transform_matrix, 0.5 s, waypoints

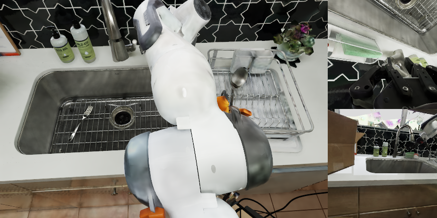R 633 -467 128, 62 6 -78, 18 96 21, 36. Camera 154 -13 741, 33 -40 -86, -76 -65 1
matrix: -0.763 0.176 0.623 0.633 0.270 0.961 0.059 -0.467 -0.588 0.213 -0.780 0.128; gripper: 0.036

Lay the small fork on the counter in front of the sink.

matrix: -0.956 -0.225 0.187 0.517 -0.193 0.966 0.172 -0.371 -0.219 0.128 -0.967 -0.020
